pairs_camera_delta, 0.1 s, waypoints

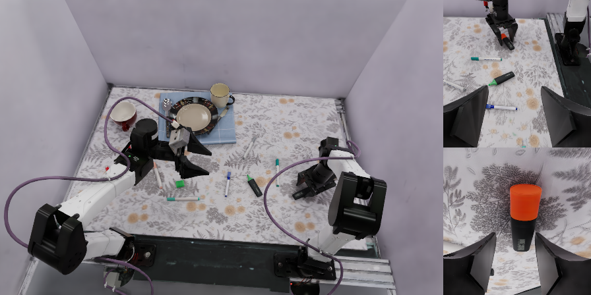R 317 162 988, -1 51 86, 43 78 -46, 46. L -45 44 785, 99 12 4, -7 82 -57, 65. Camera 943, 1 -53 -85

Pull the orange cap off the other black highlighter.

R: position x=-1 y=+13 z=+6 rotation rx=-2.3 ry=+0.1 rz=+0.8 grip=+1 | L: position x=+0 y=+0 z=+1 rotation rx=+0.7 ry=-0.3 rz=+0.5 grip=+1
